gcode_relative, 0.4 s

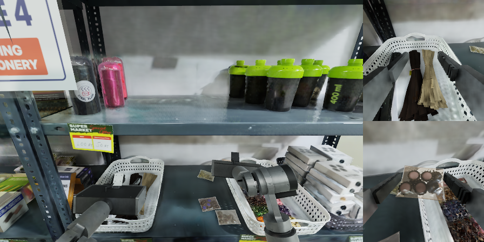R 687 -202 128, 88 -17 -44, -19 -98 1, 69. L 582 183 133, 93 -3 -36, -3 -100 0, 47. Base. Camera 129 0 516, 94 0 -33, 0 -100 -1

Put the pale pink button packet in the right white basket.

T1 G91 G1 X20.9 Y-111.2 Z-51.6 A1.4 B8.6 C0.6 S28.9
T2 G91 G1 X0.0 Y0.0 Z0.0 A0.0 B0.0 C0.0 S48.0
